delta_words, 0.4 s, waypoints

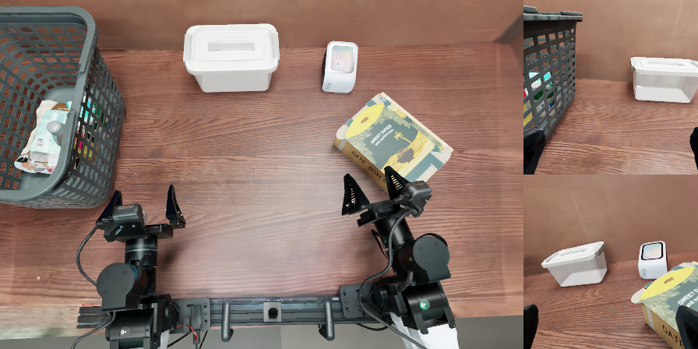R 222 592 202, -27 1 96, 92 29 26, 99. L -233 594 165, -10 3 99, 99 -2 10, 99. Camera 792, 0 94 33, 100 0 0

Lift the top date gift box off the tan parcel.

R right 3 down 1 away 11 tipnear 2 cw 4 tipleft 5 close 8
